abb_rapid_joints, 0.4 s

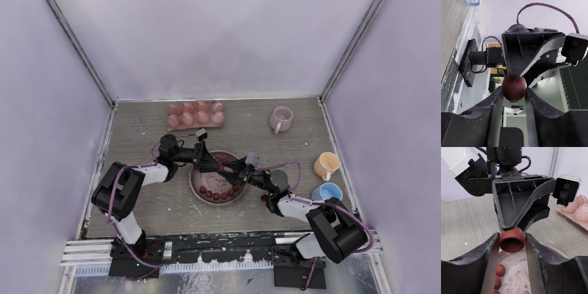R joints 32 85 25 73 -39 7, 260 -8 225, 30 94 18, 95 -31 1, 33. L joints -22 103 46 59 72 -91, 270 14 218, -5 -100 0, 0 0 100, 28. Camera -105 -13 1002, 50 2 -86, 5 -100 0
T_ROB_R: MoveAbsJ [32.4,84.9,25.1,72.6,-38.7,7.0], vmax, fine, tool0;
T_ROB_R: g_MoveTo 33.2;
T_ROB_L: MoveAbsJ [-22.0,102.8,45.6,58.6,71.6,-91.3], vmax, fine, tool0;
T_ROB_L: g_MoveTo 27.7;

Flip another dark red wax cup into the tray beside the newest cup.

T_ROB_R: MoveAbsJ [29.7,74.3,24.1,54.8,-40.0,4.0], vmax, fine, tool0;
T_ROB_R: g_MoveTo 55.4;
T_ROB_L: MoveAbsJ [-19.6,96.4,48.8,30.2,70.9,-72.8], vmax, fine, tool0;
T_ROB_L: g_MoveTo 23.0;
